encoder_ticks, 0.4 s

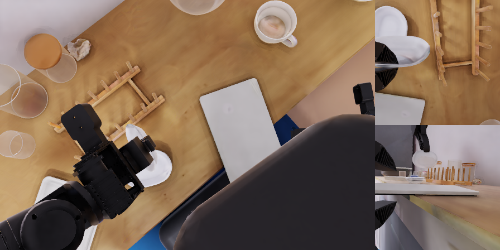R joints 43 -34 6 -71 -71 19 77, 67 -256 23, 61 78 -9, -2 -9 -100, 44. L joints -96 47 -134 -139 137 -10 45, 270 50 153, 16 -35 -92, -14 -93 33, 4. Camera 159 24 887, 12 -9 -99, -63 -78 0
2534,1666,2121,1241,1239,2267,2922,44,954,2586,518,470,3611,1935,2561,4

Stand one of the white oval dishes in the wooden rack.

2422,1709,2185,1392,1282,2262,3025,43,940,2710,544,546,3621,2067,2362,0
